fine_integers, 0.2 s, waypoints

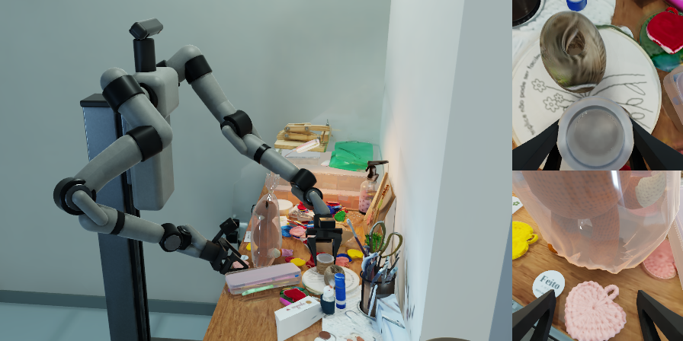R 275 -140 16, 79 36 -49, 42 -91 1, 67. L 519 -167 46, 6 -65 -76, -100 -8 -1, 48. Camera 452 -1473 794, -9 93 -34, 100 10 0
27524,-13959,1601,-24855,-5533,-14521,6697,51939,-16678,4562,18916,-17466,7083,4791

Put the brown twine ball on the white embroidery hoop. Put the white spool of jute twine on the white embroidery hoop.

27535,-13956,1725,-24853,-5532,-14522,6167,51944,-16585,4464,18923,-17459,7088,6684
